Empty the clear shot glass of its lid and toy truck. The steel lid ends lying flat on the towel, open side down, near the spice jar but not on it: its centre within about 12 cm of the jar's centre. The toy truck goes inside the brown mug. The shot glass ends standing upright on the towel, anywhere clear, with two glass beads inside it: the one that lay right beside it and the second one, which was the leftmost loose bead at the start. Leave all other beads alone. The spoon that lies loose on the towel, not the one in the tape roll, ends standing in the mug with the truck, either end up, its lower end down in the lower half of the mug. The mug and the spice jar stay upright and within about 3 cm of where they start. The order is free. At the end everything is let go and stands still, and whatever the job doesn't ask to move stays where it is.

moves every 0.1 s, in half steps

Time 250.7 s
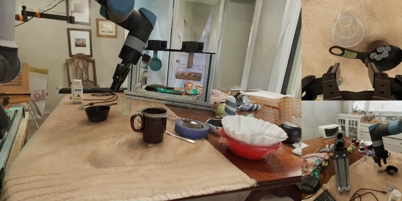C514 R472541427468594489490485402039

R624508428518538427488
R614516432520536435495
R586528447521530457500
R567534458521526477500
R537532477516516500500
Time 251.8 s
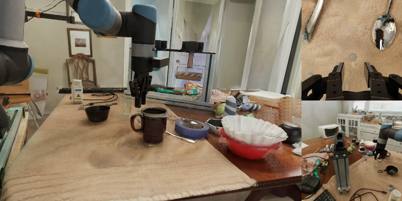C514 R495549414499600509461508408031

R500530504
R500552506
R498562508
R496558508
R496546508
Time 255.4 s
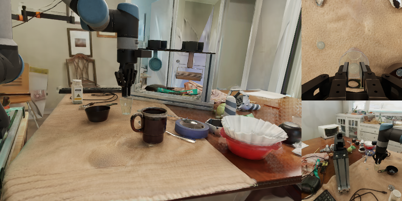C514 R481544429500600500460500408016

R500498498500500500510
R500498500500500500510
R500496500
R504486504500488500500
R510478510500476500500
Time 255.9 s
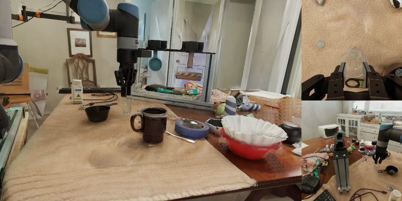C514 R481543430499600500464500407026

R531474531502448500500
R548476549504430500500
R558496562504414500500
R556514562504412500500
R544534549504424500505
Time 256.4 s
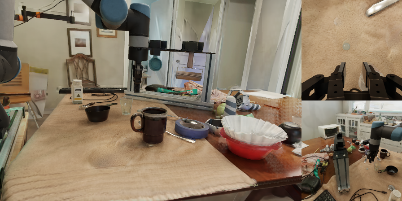C514 R491542440499600502519502402026

R531540533504436500505
R514536516502458500505
R508526510502470498500
R504512504500488498500
R502506502
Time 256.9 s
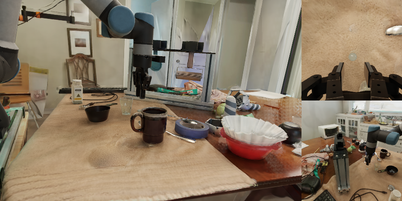C514 R494548443499600503545503411031

hold
hold
hold
R500516502
R498530502500500502500
R498552504
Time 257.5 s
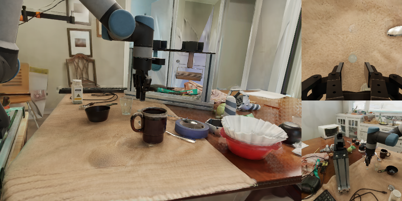C514 R494552444498600503545503411031

R496564504
R496558502500500502500
R496546502
R496526500
R496522500
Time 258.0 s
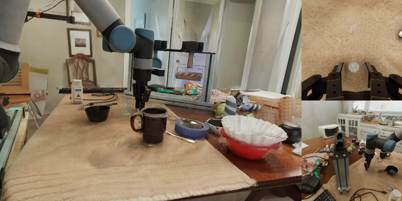C514 R494562444498600503545503411031

R496510500
R498508500
R498504500500500502475
R498504500500500502475
R498502500500500502475
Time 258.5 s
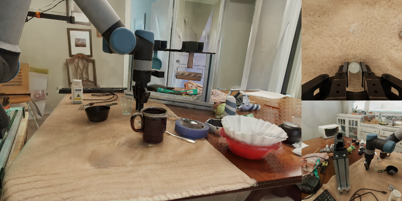C514 R493563444497600503545504411016

R500502500500500500490
R500502498500500500490
R500502500500500500490
hold
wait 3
R500484500
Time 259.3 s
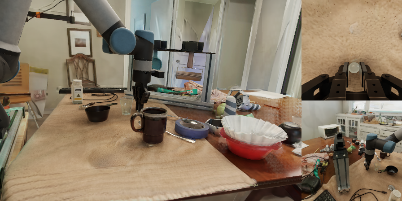C514 R493563444497600503545504411016

R500470500
R498434494
R496408490498500496490
R481384473
R469382459498500494490
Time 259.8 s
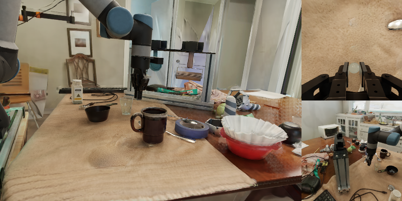C514 R491547441497600501545503411016

R452412439
R444444430498500496490
R454498439
R469526459
R487540482
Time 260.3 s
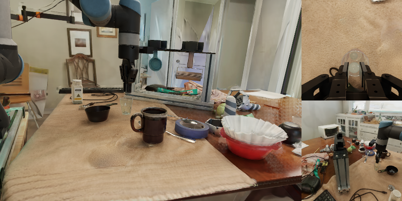C514 R481542430499600501545501411016

R494530492
R500514498
R500506498
hold
hold
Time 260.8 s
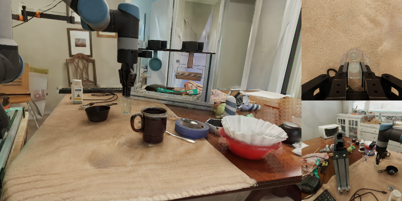C514 R481544429499600501545501411016

R500500498498500498514
R500498498498500498510
R500496500500500498510
R500494500
R504484496498510496500
